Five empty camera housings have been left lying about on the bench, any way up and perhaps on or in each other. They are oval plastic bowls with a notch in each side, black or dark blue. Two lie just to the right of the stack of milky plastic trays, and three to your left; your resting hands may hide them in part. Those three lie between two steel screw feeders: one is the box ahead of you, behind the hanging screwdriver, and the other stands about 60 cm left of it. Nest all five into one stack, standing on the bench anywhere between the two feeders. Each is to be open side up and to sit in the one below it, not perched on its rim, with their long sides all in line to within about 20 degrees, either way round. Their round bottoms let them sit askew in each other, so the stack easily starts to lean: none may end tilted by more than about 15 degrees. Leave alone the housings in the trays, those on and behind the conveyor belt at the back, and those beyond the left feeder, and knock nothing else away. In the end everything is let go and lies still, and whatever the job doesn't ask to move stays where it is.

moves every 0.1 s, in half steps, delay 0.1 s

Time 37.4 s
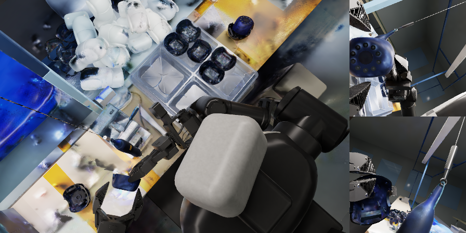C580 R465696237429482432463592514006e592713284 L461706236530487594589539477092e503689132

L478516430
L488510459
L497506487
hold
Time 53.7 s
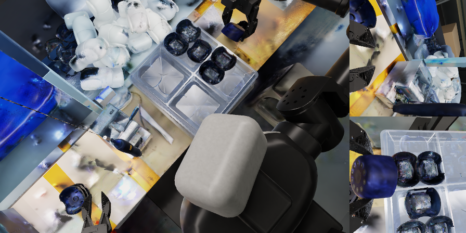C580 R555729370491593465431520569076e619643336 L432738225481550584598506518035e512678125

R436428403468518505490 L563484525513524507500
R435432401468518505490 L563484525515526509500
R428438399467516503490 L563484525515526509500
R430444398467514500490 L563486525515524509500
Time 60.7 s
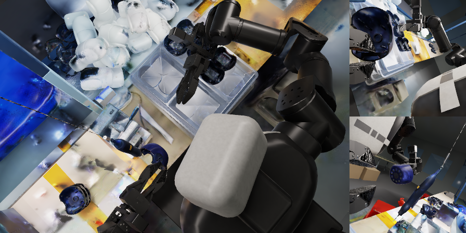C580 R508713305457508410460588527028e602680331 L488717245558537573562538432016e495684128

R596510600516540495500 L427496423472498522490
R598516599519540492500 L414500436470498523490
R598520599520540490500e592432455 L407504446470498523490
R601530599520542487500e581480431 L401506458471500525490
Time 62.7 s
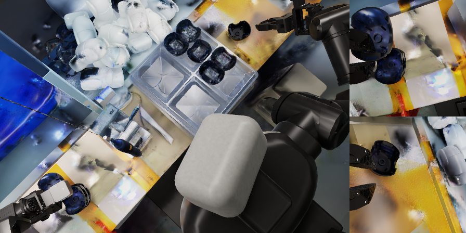C580 R588759401454579541582521553027e632684297 L397734220500600502550502413016e436640147

R492512503 L493506495
hold
R500504497
R503504498
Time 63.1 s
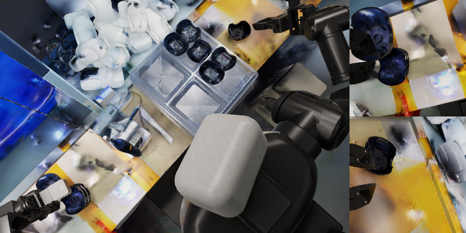C580 R587760402454578541583521552027e630686298 L396735219500600501550501413016e435638148

R502502499
R502502499
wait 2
R493508501499500496500 L518502484
R485518504 L535504467
R477522510498500494500 L555510454
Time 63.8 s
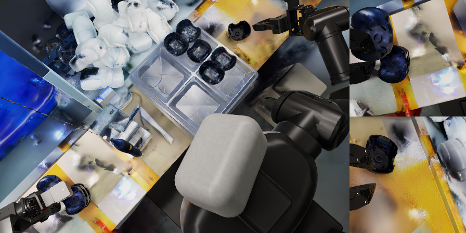C580 R586762401455580541583521551027e629687299 L399736216500600500549500413016e439643144

R481526515497500492500 L564510449503500500490
R481522515 L550522466
R486522514499500496500 L530532484
R490518510 L511534491
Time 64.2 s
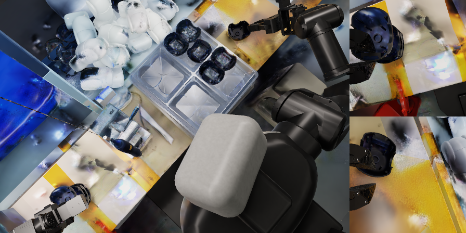C580 R583768404459582539585518550027e626688303 L408740208499600501550501413016e448654134

R490512510 L508536497
R495512509 L502528499
R495510509 L502524496e497500502
R498504507 L500512497
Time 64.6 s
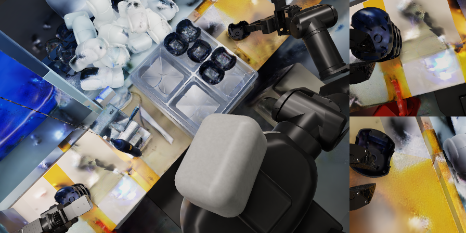C580 R581770405459582539585518550027e624689304 L409746208499600501549501413016e448654134

R501498504
R501498504
R501498504
R501498504
R500496503
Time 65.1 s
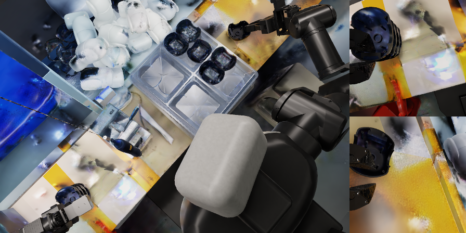C580 R581771405459582539585518550027e624689305 L409746208500600501549501413016e448655135

hold
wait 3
R501500502500500500473 L500502500501500502521
R501500502500500500473 L500502500501500502521
R500500500500500500482 L503500500502500499518
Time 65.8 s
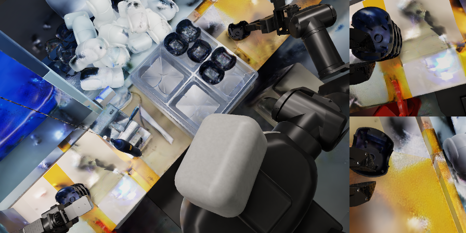C580 R581770406459582539585518550012e624689305 L408747207499600501550502413023e448655134

R500500500500500500495 L502498503502500499508
R500500500500500500495
R500500500500500500495
hold
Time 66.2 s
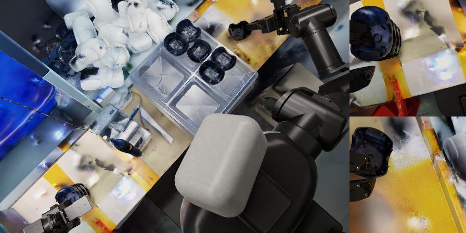C580 R581770406459582539585518550006e624689305 L409747207500600502550502413036e449655134

hold
L500476500
L500454500
L497444502
L497444502
L495464504
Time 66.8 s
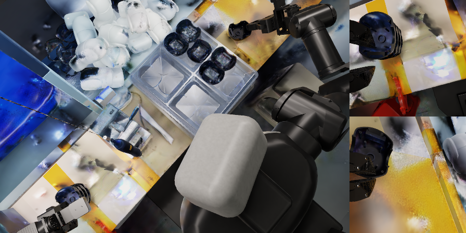C580 R581770406459582539585518550006e624689305 L409737207500600501550501413036e451657132

L497486505
hold
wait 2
R500474500 L501492502
R500448500 L503484500
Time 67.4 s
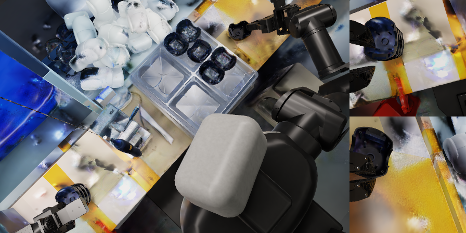C580 R581770405459583539585518550006e625688305 L409735207500600502550502413036e452658132

R494410479498486501495 L511476507500498497500
R489390453496474501495 L520474512502498493500
R488384436497470500495 L532472521504496489500
R486388424496468498495 L541474526503494488500
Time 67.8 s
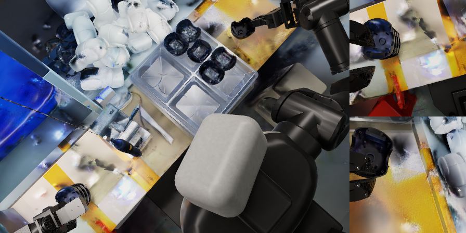C580 R579752399454583532578520559006e631681304 L412731209504600502551500414036e452658132

R484392418493464498495 L549474530504496486500
R481392418494462499495 L555474531505496483500
R475404410494462499495e531442491 L555474531505494481500e485480507
R467412404493460498495 L555474531504494482500e483476508
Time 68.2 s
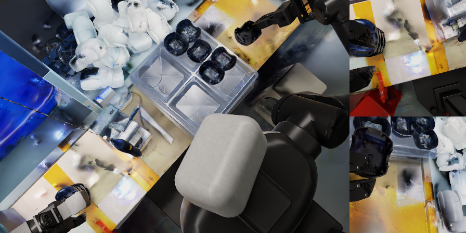C580 R574730381448584515560524576006e639669302 L423726215516599506555497416036e450657133

R452424400493458498495 L551474529504492482500
R444436399495458497495 L553474532505492481500
R432452394493458498495 L550476532505492481500
R423462393492456499495 L553476532505494481500
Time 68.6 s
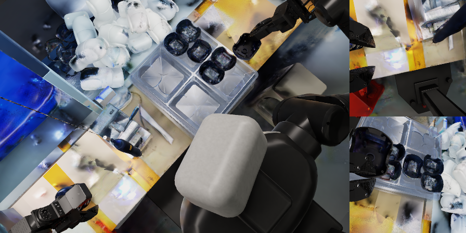C580 R564715360447585495536528589006e642660304 L434720221530595511559491420036e447653135

R418474392492454499495 L553476529507492479500
R414484394492454499495 L553474529507492479500
R410492395490454500495 L552474530505492478500e487484510
R408498396492454499495 L552474530504492479500e486480511
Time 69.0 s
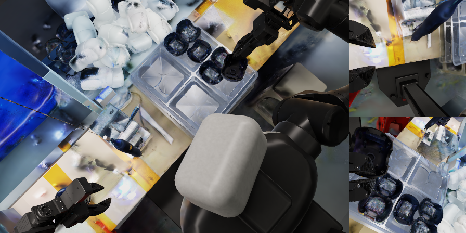C580 R544710336454583470502535594006e636654316 L448714228546587518562483423036e445651137

R408500399492456499495e438442589 L549476530504492482500
R408502399492456499495e422420592 L552476530505494481500
R412508401490456497495 L552476528505494481500
R415512399489456496495 L552476528505492481500
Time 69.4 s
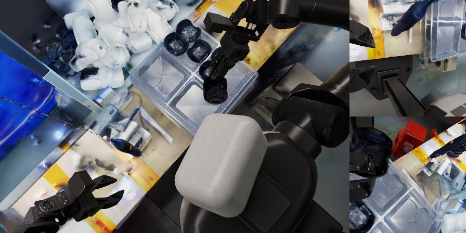C580 R526710318463581454476539589006e623643331 L457710234556580523563478426036e443648139

R417514400491458495495 L553476529505492481500
R416516403492460496495 L551478529504492482500
R415518404492460496495 L552478528504494482500
R412518404492462496495 L552478528504494482500
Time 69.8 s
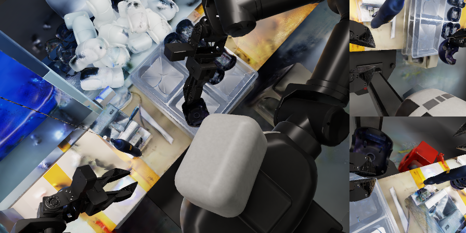C580 R505712295482578440449545573006e588626345 L470704241566568531564470429036e441645141

R409520404493462498495 L551480526503494485500
R406520403492464499495 L548482526502496486500
R406520406492468499495 L543488522501498489500
R406520409494470499495 L535498516501496492500
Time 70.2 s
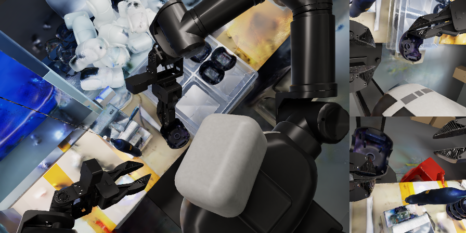C580 R489715278498575434434549557006e558623345 L479700246571561535563466430036e439641143

R428516424497478500495 L527506509501498494500
R450510440497488500495 L521512507
R477504470 L510510503
R491500489 L504506499
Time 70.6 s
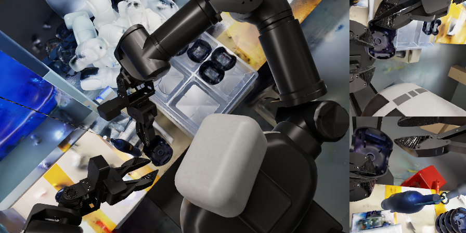C580 R476717264507574433427550547006e537626337 L484700249573558536563465431036e437638145

hold
hold
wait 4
L515516506
L530530512
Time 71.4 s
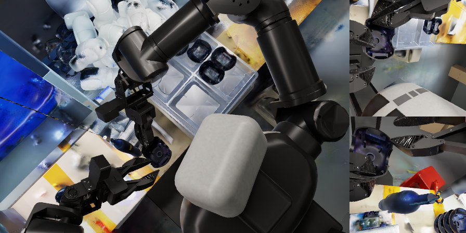C580 R476717264507573432427550547006e536626336 L484701249573558536563465431036e436636146

L539534508
L537530509
L531522507
L524518504
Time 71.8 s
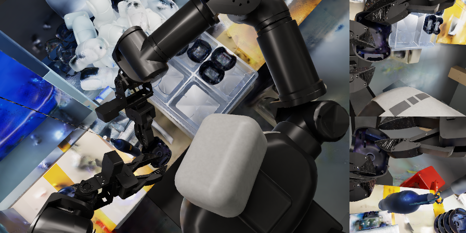C580 R476717264507573432427550547006e536626336 L491707252573558536563464431036e433632152

L512508503
L504502499
hold
hold
